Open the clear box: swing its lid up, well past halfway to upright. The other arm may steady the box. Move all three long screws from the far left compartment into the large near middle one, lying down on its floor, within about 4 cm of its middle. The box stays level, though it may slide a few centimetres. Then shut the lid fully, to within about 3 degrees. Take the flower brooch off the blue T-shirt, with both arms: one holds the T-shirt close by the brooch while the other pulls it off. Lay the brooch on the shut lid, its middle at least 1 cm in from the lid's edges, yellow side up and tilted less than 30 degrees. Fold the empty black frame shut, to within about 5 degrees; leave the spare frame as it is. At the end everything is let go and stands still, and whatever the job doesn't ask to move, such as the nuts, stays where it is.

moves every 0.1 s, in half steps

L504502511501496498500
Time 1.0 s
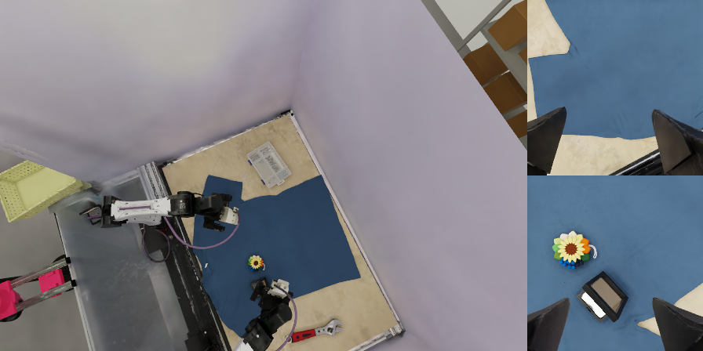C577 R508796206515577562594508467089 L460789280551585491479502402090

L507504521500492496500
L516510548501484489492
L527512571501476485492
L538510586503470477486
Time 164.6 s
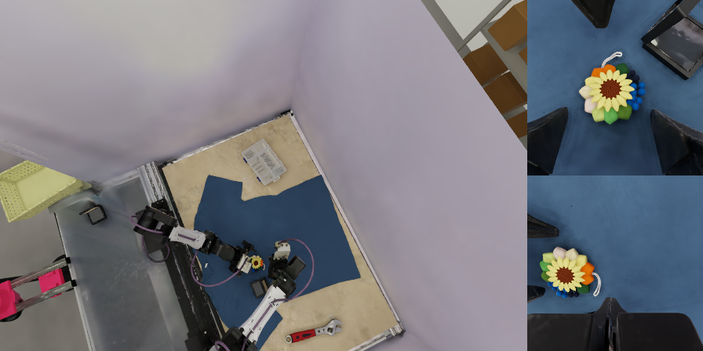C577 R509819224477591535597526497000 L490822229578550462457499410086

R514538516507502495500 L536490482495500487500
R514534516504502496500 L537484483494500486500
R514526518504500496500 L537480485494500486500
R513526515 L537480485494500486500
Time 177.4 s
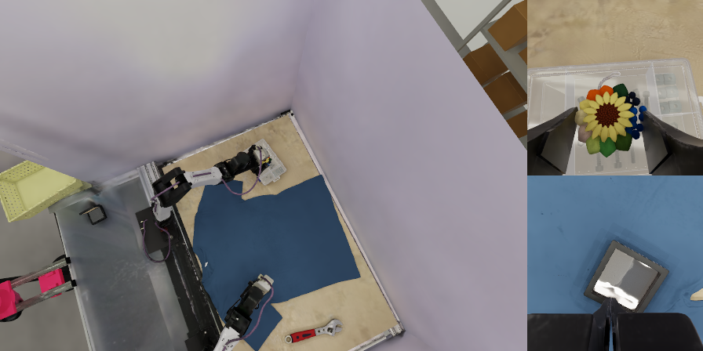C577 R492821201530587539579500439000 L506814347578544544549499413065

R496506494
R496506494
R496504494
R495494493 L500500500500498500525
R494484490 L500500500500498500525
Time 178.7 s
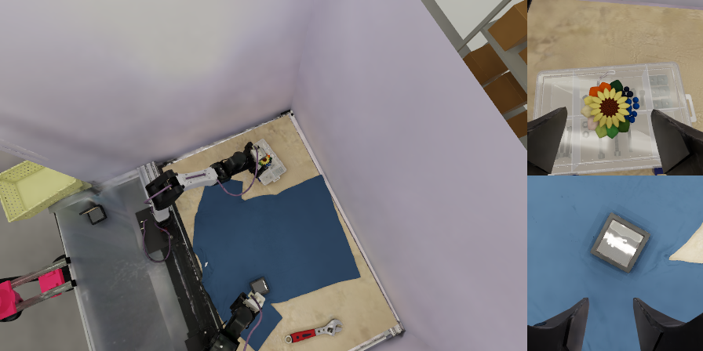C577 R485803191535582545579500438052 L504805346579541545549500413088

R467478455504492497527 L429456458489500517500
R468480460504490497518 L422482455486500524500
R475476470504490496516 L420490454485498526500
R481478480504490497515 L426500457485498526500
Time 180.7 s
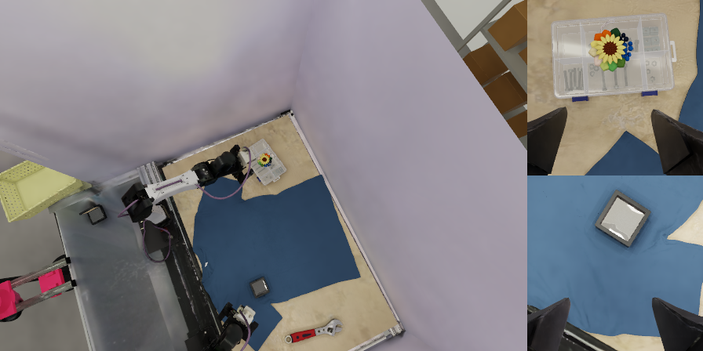C577 R479799182534580550582500443088 L485795335570560539549499413088

R502496501 L489496495
L492506498
L496512498
L498512499
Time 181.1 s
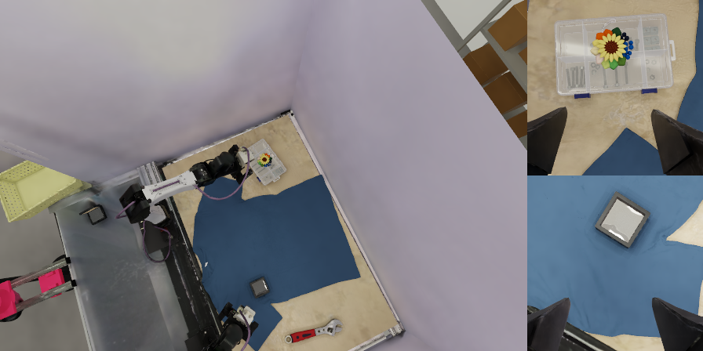C577 R479799183535579550582500443088 L484793335569561539549500413088

L500510500
L500508500
L500508500
L501508498
L500508500
L500508500
L500508500
L500508500
L500508500
L500508500
L500506500
L500506500
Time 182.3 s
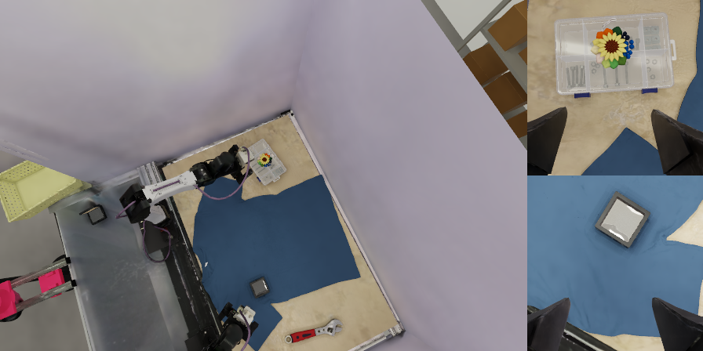C577 R479799182534580550582500443088 L484794335569561539550499413088

L500504500
hold
hold
hold
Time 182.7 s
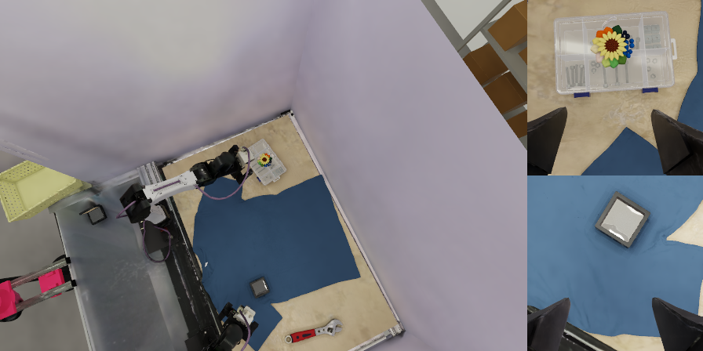C577 R479799182534580550582500443088 L484794335569561539550499413088

hold
hold
hold
hold
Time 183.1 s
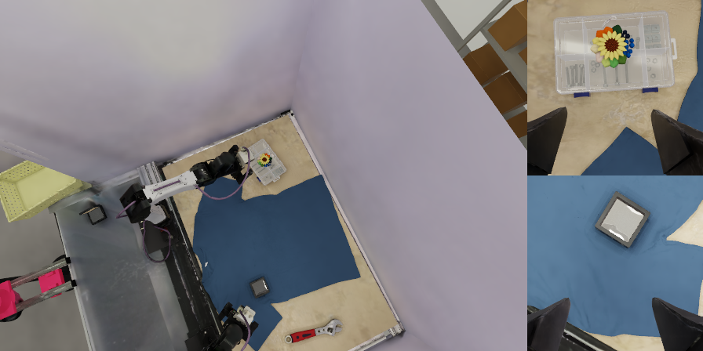C577 R479799182534580550582500443088 L484794335569561539550499413088

hold
hold
hold
hold
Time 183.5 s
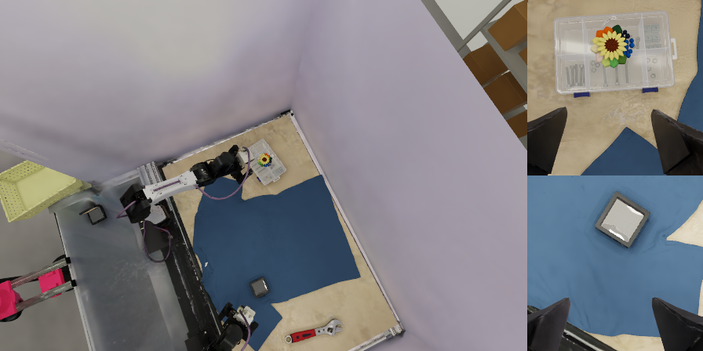C577 R479799182534580550582500443089 L484794335569561539550499413088

done
